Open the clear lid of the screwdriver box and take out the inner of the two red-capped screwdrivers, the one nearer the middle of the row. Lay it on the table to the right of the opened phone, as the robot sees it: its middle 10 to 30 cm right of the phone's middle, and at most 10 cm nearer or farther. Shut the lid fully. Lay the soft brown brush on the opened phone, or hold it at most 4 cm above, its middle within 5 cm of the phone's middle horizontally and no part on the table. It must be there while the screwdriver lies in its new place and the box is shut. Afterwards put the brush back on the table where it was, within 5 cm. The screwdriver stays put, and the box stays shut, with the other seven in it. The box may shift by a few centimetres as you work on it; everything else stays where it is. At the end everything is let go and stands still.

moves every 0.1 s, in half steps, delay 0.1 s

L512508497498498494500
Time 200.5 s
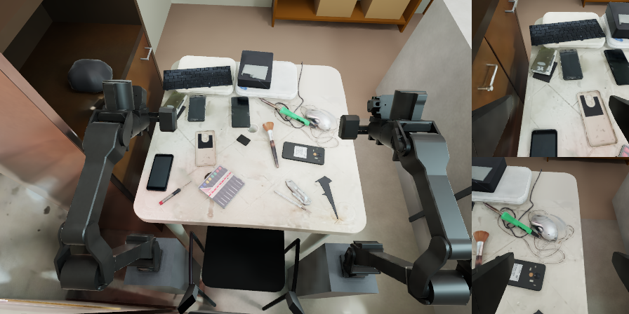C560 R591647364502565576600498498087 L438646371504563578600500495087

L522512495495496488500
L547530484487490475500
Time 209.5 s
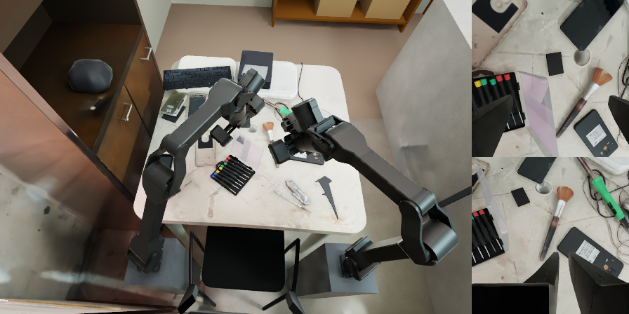C560 R537670358482583552586488549009 L498672381510593537572468561086

R393566445491468482500 L403464529523532511500
R395568441493468484500 L413470522523528511500
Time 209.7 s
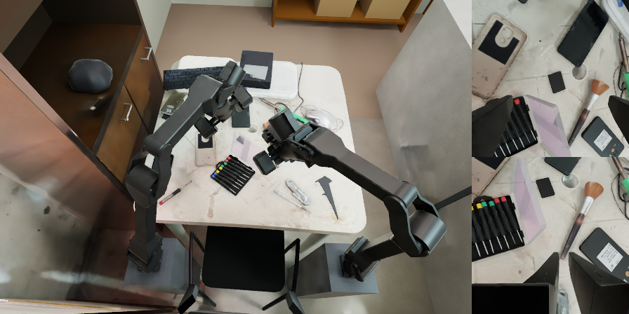C560 R529675354482585549581485557009 L490668384511590541579467552086

R405576439495470484500 L440484511514518509500
R411582438495472482500 L464488506510512508500
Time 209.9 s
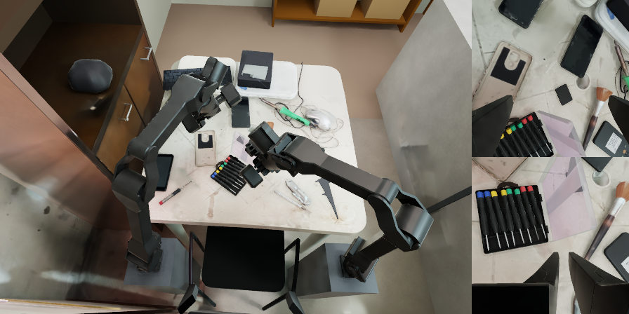C560 R516684347481588544571481568009 L480665387512587547585466541086

R432584451497478486500 L486494501504506504500
R450582468498484490500 L494500500
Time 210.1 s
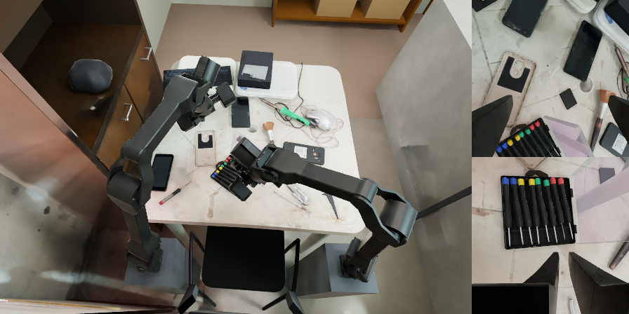C560 R509693341483589541564478574009 L479665387512587548586466538086

R475562489500490494500
R488544499
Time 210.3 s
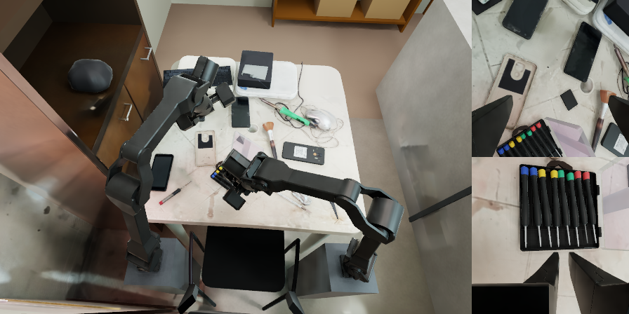C560 R506698340483590540561478576009 L479665387512587548586467538086

R498520504
R500506502
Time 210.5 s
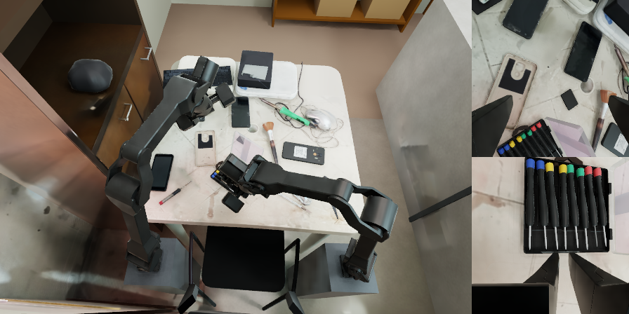C560 R505702340483590540560477577009 L479665386512587548586467538086

hold
hold
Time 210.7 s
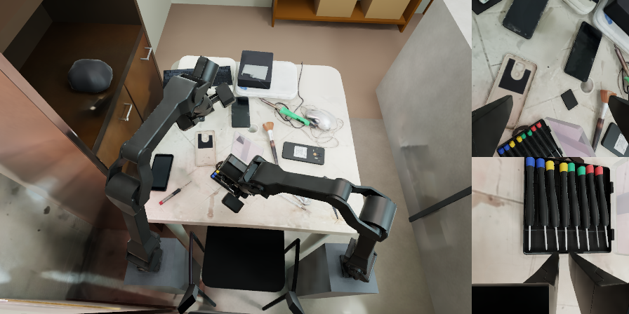C560 R505702340483590540560477577009 L479665386512587548586467538086

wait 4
R506500510
R515502519
R528502537
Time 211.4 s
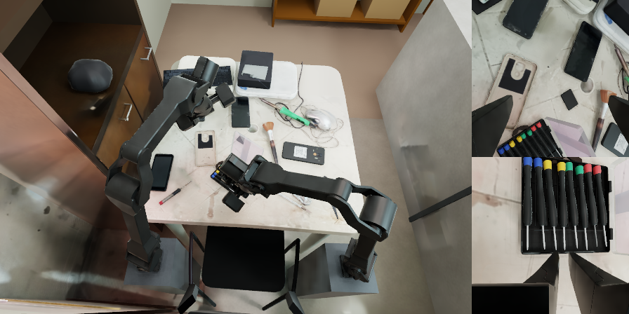C560 R507703342483590541560477576009 L479665386512587548586467538086

R536504546
R534502542500502500500
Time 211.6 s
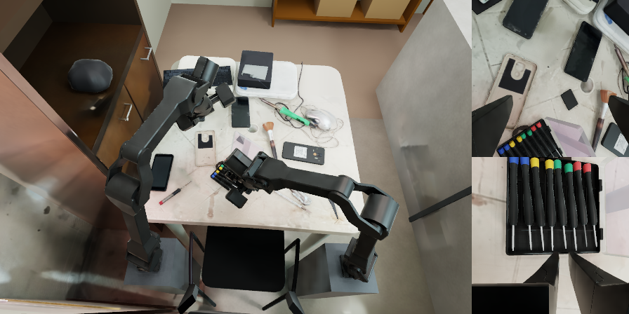C560 R510703346483590540560477576009 L479665386512587548586467538086

R525502529
R511500513
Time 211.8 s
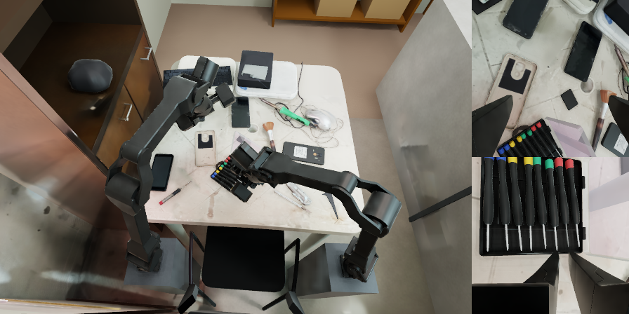C560 R513703349484590540561477576009 L479665386512587548586467538086

R502500504
hold
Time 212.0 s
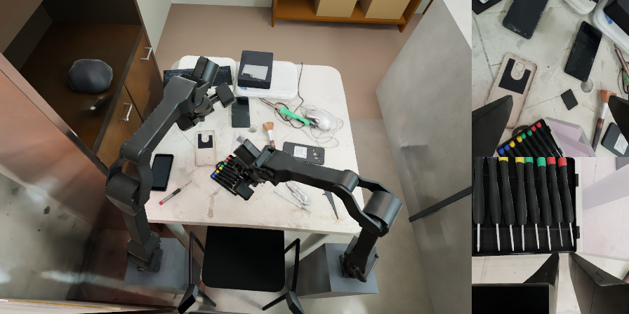C560 R514703350484590540561477576009 L479665386512587548586467538086

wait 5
R498508508 L500500500500500500483
R499520514 L498500502500500500483
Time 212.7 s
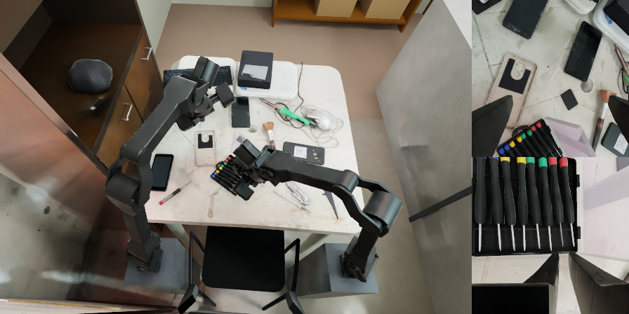C560 R513704350484590540561477576009 L479665386512587548586467538076

R497532518 L498500502500500500494
R495542520 L500498500500500500509
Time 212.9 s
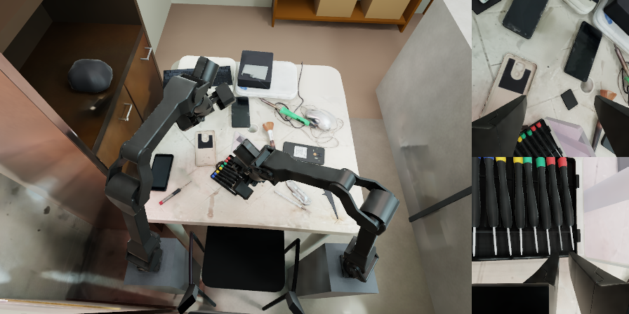C560 R513706352484590541561477575009 L479665386512587548586467538073

R493538516
R494536506
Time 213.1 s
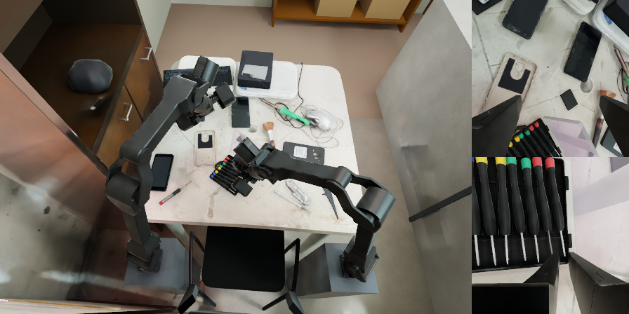C560 R513707355484589544562475574009 L479665386512587548586467538070

R494530498496496500500
R496516504
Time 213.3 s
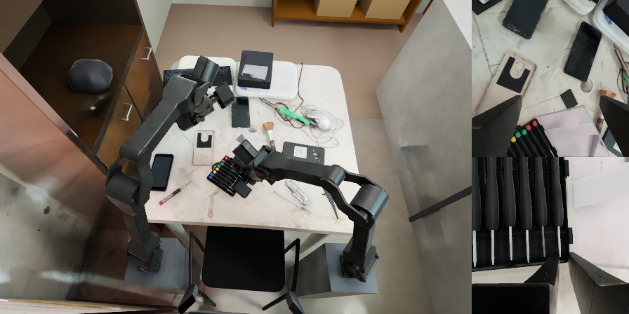C560 R512711355483589541561476575009 L479665386512587548586467538070

R500516500
R502514496
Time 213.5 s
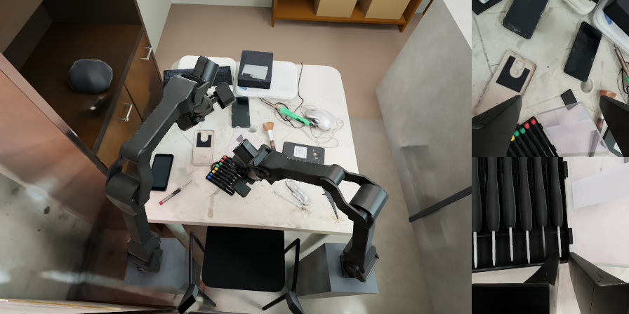C560 R511711356481589542561477576009 L479665386512587548586467538070

R502512496
R504512496
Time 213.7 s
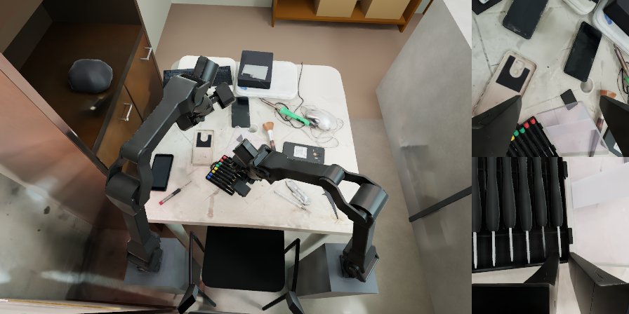C560 R511711356482589542561477576009 L479665386512587548586467538070

R504512496
R504514496
R504512496
R504512496
R504512496
R504514494
R504512496
R504512496
R502512496
R504512496
R501500486
R501486480496496496500
R491488474496492496500
R475486477500488500500
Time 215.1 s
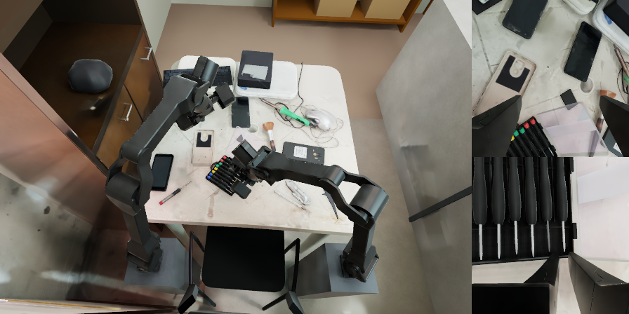C560 R511711352483591539559478578009 L479665386512587548586467538070

R479490489502492502500
R494498496
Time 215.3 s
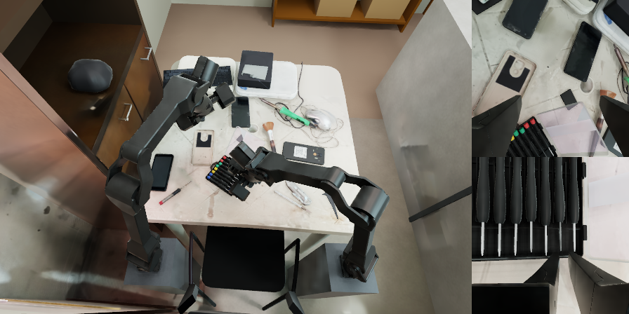C560 R509709351481590539556477580009 L479665386512587548586467538070

hold
hold
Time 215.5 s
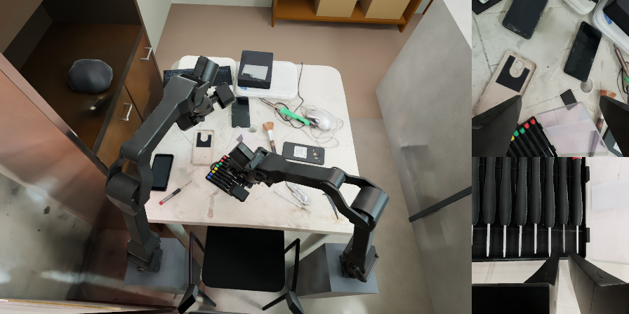C560 R509709351481590539556477580009 L479665386512587548586467538070

hold
hold
R498496502 L500498500500500500516
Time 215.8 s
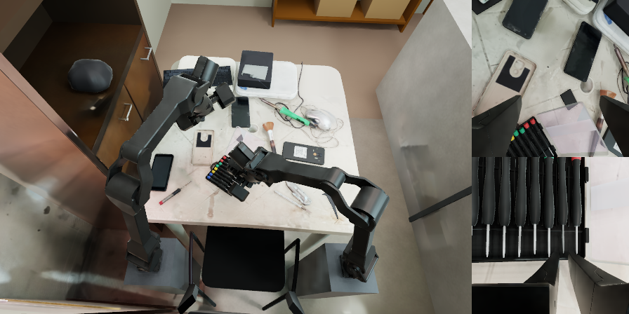C560 R509709351481590539556477580009 L479665386512587548586467538070

R496492504500502500500 L500500500500500500516
R492504510 L500500500500500500507
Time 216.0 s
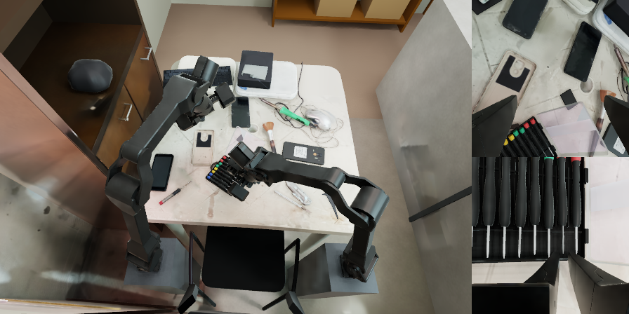C560 R508708352481590539556477580009 L479665386512587548586467538088

R491520512
R495526512
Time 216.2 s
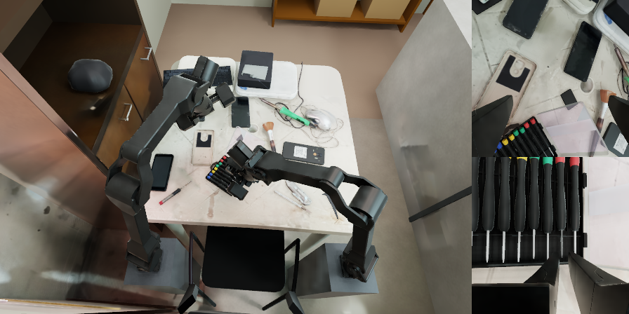C560 R507710353481590539556477580009 L479665386512587548586467538086

R494520510
R496516508
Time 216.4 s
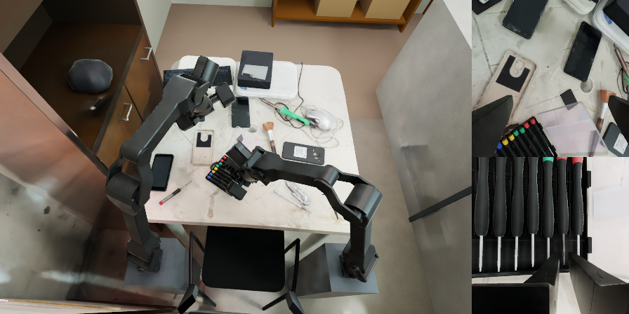C560 R507712354481590539557477579009 L479665386512587548586467538086

R496514506
R498508502
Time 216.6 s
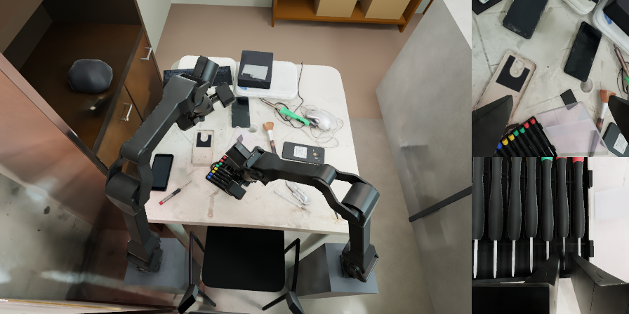C560 R507713354481590540557477579009 L479665386512587548586467538086

R500504500
R502504500
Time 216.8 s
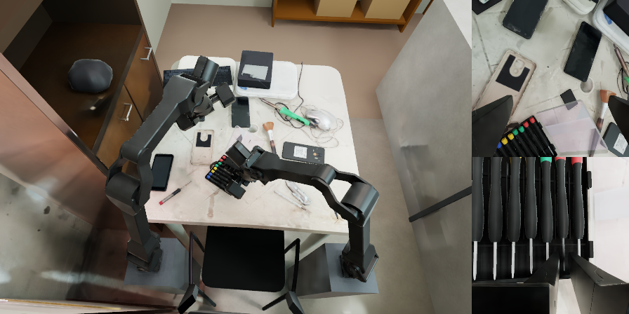C560 R506713355480590540557477579009 L479665386512587548586467538086

R502504500
R502504498
R502504498
R502504500
R502504498
hold
R502504500
hold
R500504498498500500491
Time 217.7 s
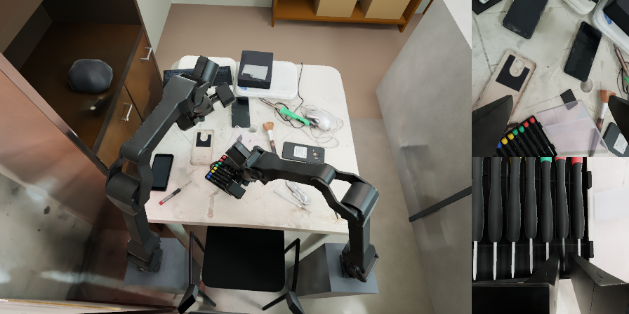C560 R506713355480590540557477579009 L479665386512587548586467538086

R500502498498500500491
hold
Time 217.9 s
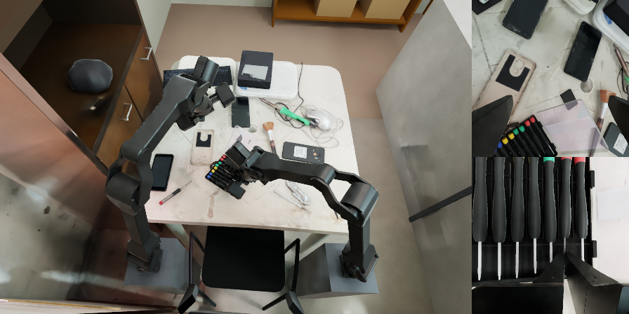C560 R506713355480590539557478579000 L479665386512587548586467538086

hold
R500488498
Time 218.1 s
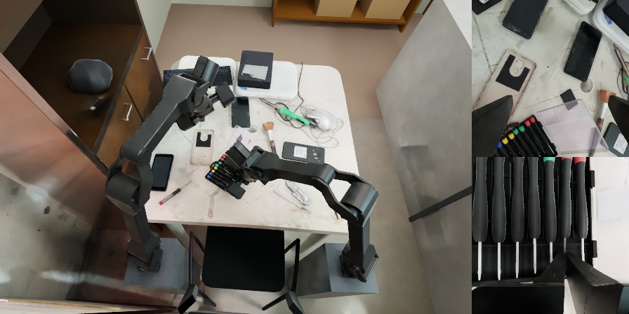C560 R506713355480590539557478579000 L479665386512587548586467538086

R498476496
R503454486
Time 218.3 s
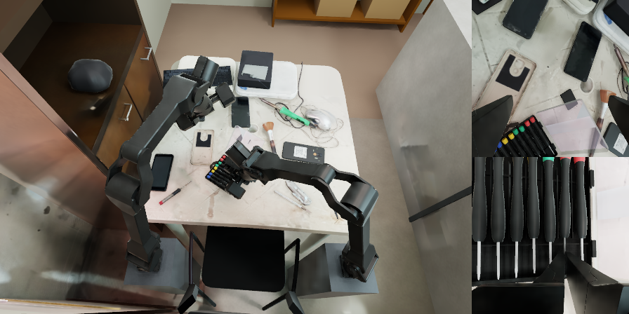C560 R507713354482591538556478580000 L479665386512587548586467538086

R509432478
R511438479
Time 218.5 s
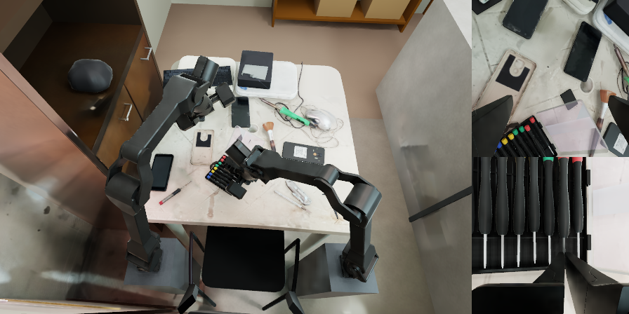C560 R507709353482591538556478580000 L479665386512587548586467538086

R509450486
R502470494
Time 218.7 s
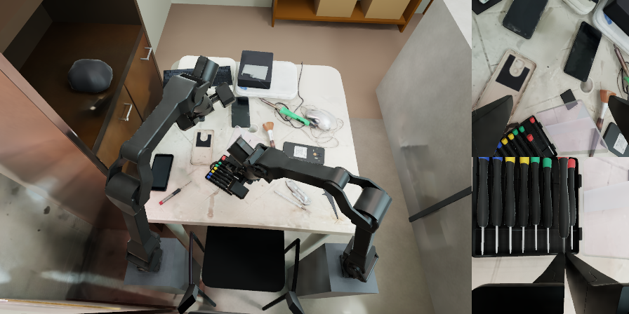C560 R509703351482591538556478580000 L479665386512587548586467538086

R498486498
R496494500
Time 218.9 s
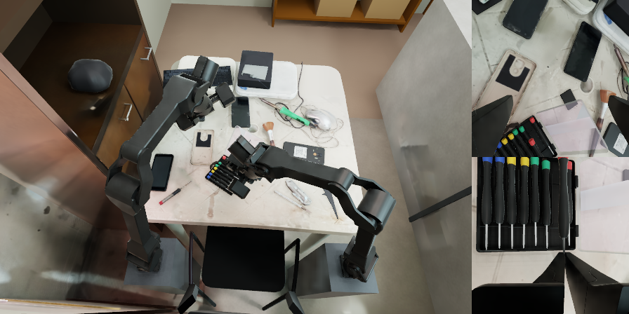C560 R509701350482591538556478580000 L479665386512587548586467538086

R498494500
R498494500
R498496500
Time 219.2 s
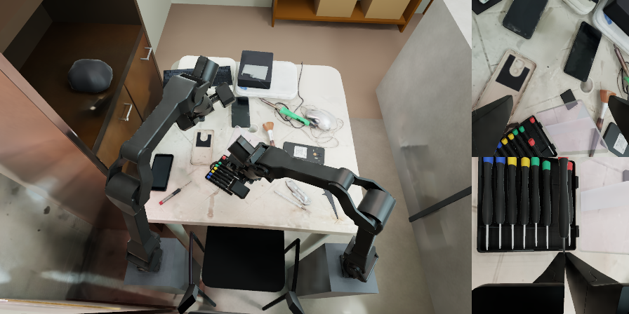C560 R509701350481590538556478580000 L479665386512587548586467538086

hold
hold
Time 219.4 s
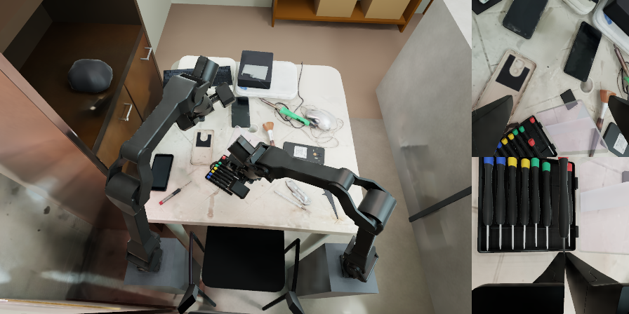C560 R509701350481590539556478580000 L479665386512587548586467538086

hold
hold
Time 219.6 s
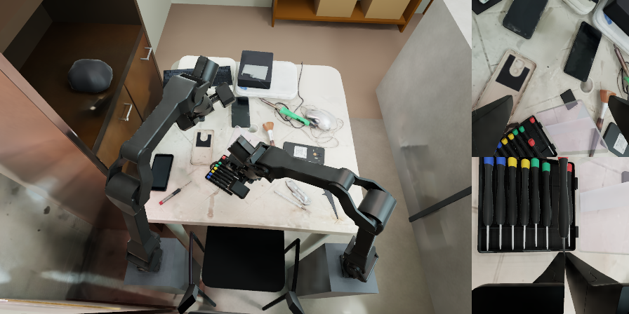C560 R509701350481590539556478580000 L479665386512587548586467538086

hold
hold
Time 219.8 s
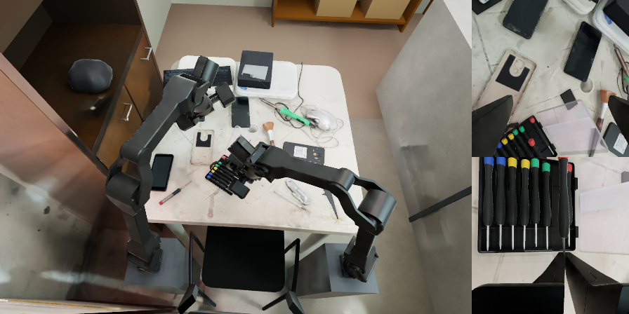C560 R509700350481590539556478580000 L479665386512587548586467538086

hold
R510494496500502500500 L510510502498496498500
R519488489500504500500 L520520501494492496500
R549490476496508502500 L544546500488484493500
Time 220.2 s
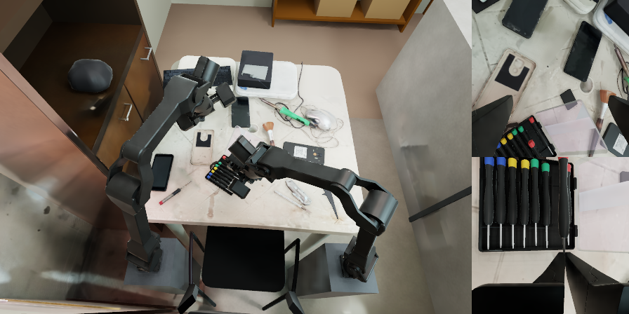C560 R510699350481590539557478579000 L480666387512587548585466540086

R572494462494512502500 L564564499482478491500
R600502461492516504500 L578586494478470493500
